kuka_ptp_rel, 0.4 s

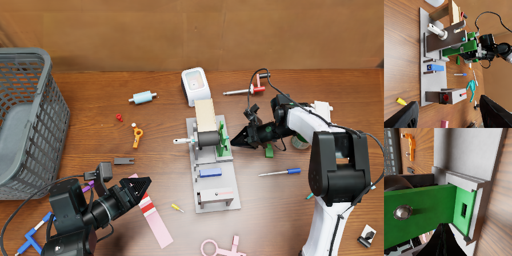R joints 1 127 86 -52 -57 -8, 397 -101 72, -2 83 -55, 10 -55 -83, 0. L joints 16 38 30 -37 51 -31, 219 169 203, 62 -64 -45, 4 -54 84, 60. Camera 20 36 866, 48 0 -88, -2 -100 -1

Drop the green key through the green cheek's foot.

R: PTP_REL {A1 0.35, A2 -14.02, A3 -17.58, A4 17.62, A5 11.69, A6 7.89}
L: GRIP(59.3)
